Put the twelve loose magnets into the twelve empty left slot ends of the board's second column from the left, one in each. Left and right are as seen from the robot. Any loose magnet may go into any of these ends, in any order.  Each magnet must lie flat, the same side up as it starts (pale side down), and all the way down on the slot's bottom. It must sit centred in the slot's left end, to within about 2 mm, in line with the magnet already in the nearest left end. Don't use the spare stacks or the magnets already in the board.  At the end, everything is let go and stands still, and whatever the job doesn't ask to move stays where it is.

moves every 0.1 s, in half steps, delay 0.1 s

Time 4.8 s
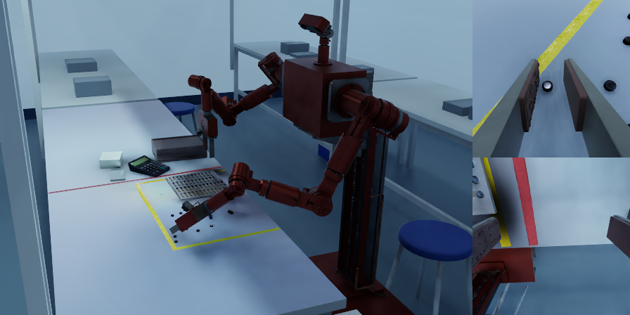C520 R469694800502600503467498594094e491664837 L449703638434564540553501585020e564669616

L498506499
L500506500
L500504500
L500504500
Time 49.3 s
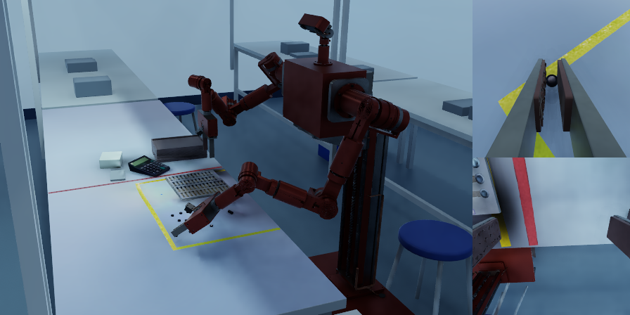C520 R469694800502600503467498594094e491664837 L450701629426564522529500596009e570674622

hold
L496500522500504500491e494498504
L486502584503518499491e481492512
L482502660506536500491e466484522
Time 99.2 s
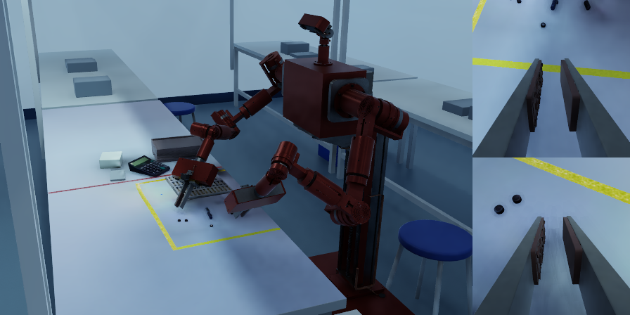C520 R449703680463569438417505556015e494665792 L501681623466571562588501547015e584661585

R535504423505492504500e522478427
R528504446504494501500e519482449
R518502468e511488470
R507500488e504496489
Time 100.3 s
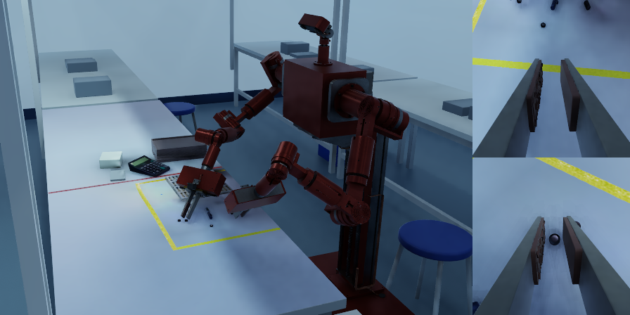C520 R456704664464571439414502551015e499660776 L501681623466571562588501547015e584661585

R500504500
R500506500
R500506500
R500506500
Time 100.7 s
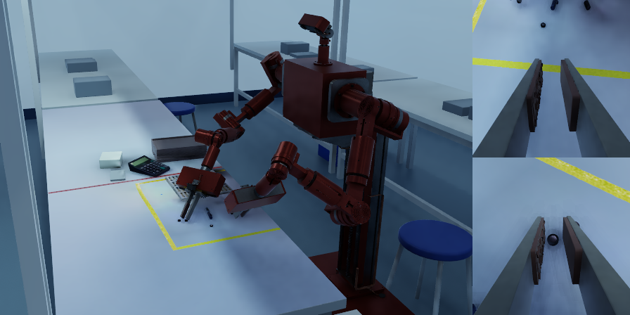C520 R455705664464570439414502552015e499660777 L501681623466571562588501547015e584661585

R500506500
R500506500
hold
hold
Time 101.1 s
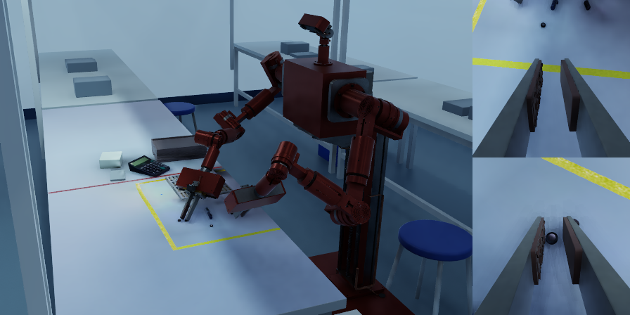C520 R455706664464570439414501552015e499661777 L501681623466571562588501547015e584661585

hold
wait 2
R500500500499500502491
R502500501499500502491
hold
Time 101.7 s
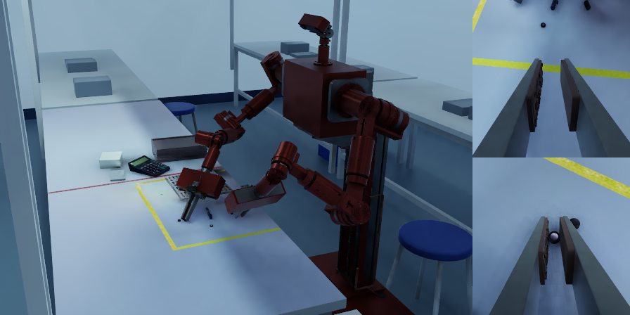C520 R455706664464570439414501552009e499661777 L501681623466571562588501547015e584661585

hold
hold
R500488500
R500476500
R500472500
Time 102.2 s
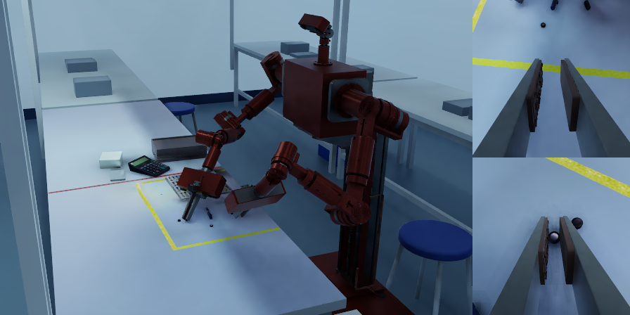C520 R456705664464570439414501551009e499661777 L501681623466571562588501547015e584661585

R500476500
R498488499
hold
hold
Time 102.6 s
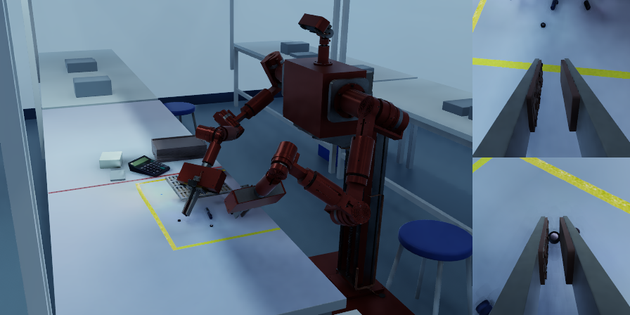C520 R456701664464570438414501551009e498660777 L501681623466571562588501547015e584661585

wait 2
R495498509e495500507
R477498534498502499500e484508532
R456498567496504499500e471518566
R447500598496506500500e465524596
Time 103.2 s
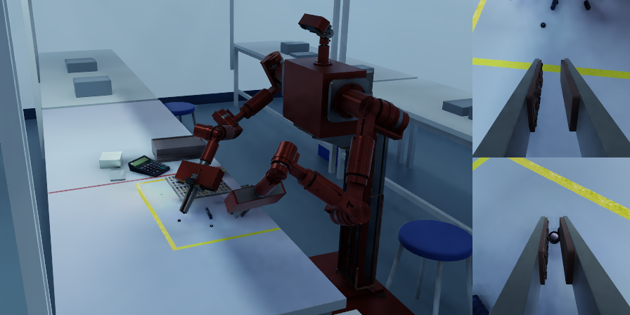C520 R452700669463569438415502552009e496661782 L501681623466571562588501547015e584661585

R450502624495504502500e465526624
R465504641e472520641
R481510655e483512651
R503514654503500499500e493504651
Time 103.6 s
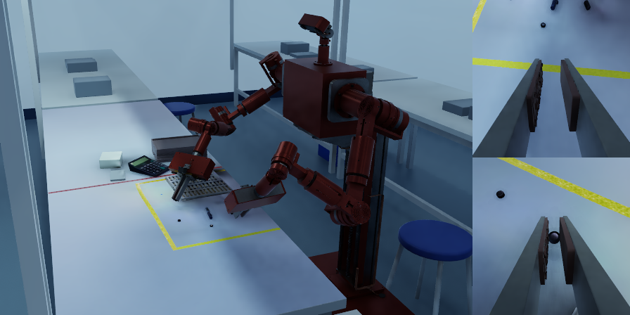C520 R444700699462567436415502553009e490665811 L501681623466571562588501547015e584661585

R519516645506498500500e504496640
R529514624506496500500e512490619
R529514596507498498500e514488590
R519510558e509490552
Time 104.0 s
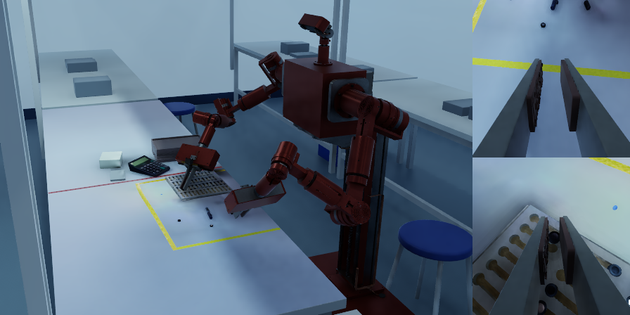C520 R449703726463570439415500552009e490664835 L501681623466571562588501547015e584661585

R505502521e503496520
R500500504
hold
hold
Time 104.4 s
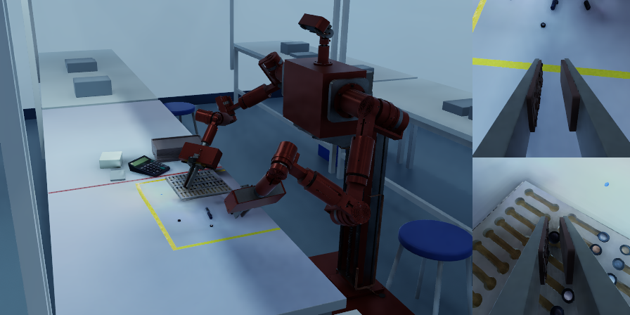C520 R450703728463570439414500552009e491663840 L501681623466571562588501547015e584661585

hold
R500502500
R499504502
R499504502
R499506502
R500506500
R499506502
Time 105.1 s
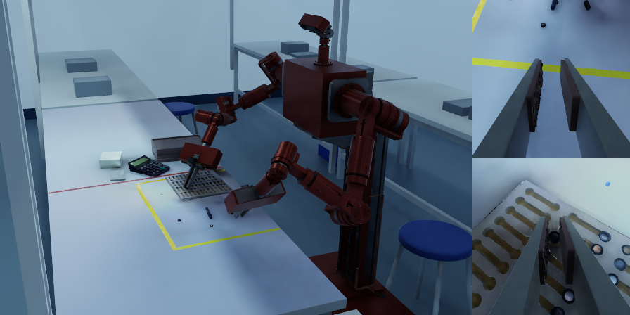C520 R450704728464570439414500552009e491664840 L501681623466571562588501547015e584661585

R499504502
R499504502
R499504502
hold
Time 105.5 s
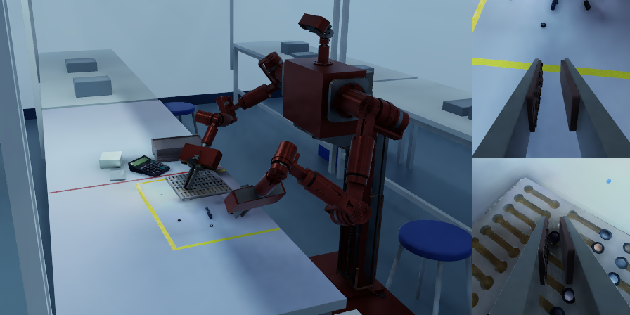C520 R450705728464570439414500551009e492664840 L501681623466571562588501547015e584661585

hold
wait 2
R500500500500498500506
R500500500500498500506
hold
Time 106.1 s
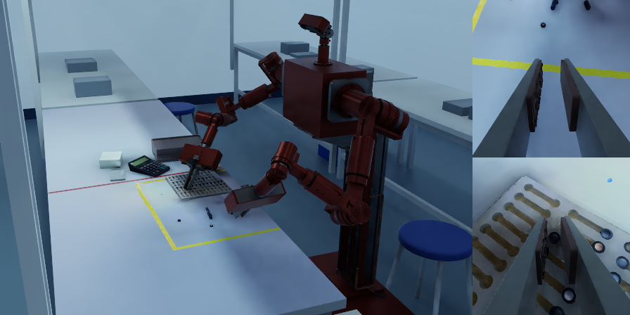C520 R451705728464570438414501551014e492664841 L501681623466571562588501547015e584661585

hold
R497490497498500499500
R495480492496502500500
R499476497499500502500
